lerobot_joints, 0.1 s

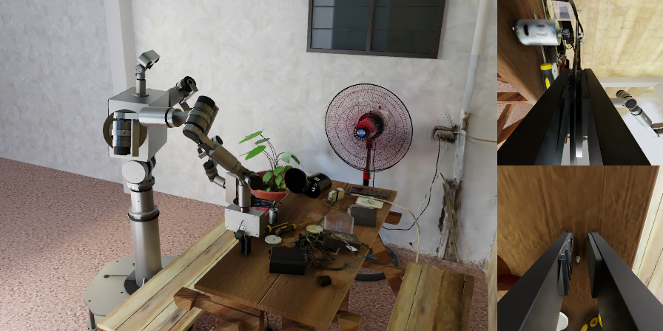R joints 5 44 -34 -73 115 46 149, 444 -405 17, 0 0 -100, -92 39 0, 14. L joints 41 98 -19 -67 -111 -41 -22, 434 -114 95, 67 -74 0, 0 0 100, 6. Camera 617 -1835 875, -10 93 -34, 99 11 0
{"right_j1.pos": 4.7, "right_j2.pos": 43.5, "right_j3.pos": -34.4, "right_j4.pos": -73.3, "right_j5.pos": 114.8, "right_j6.pos": 46.5, "right_j7.pos": 149.3, "right_grip.pos": 20, "left_j1.pos": 41.2, "left_j2.pos": 97.6, "left_j3.pos": -19.4, "left_j4.pos": -67.2, "left_j5.pos": -111.5, "left_j6.pos": -41.3, "left_j7.pos": -21.8, "left_grip.pos": 9}

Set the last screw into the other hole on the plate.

{"right_j1.pos": 4.5, "right_j2.pos": 43.6, "right_j3.pos": -34.5, "right_j4.pos": -73.4, "right_j5.pos": 114.6, "right_j6.pos": 45.9, "right_j7.pos": 149.5, "right_grip.pos": 19, "left_j1.pos": 41.2, "left_j2.pos": 97.6, "left_j3.pos": -19.4, "left_j4.pos": -67.2, "left_j5.pos": -111.5, "left_j6.pos": -41.3, "left_j7.pos": -21.8, "left_grip.pos": 1}
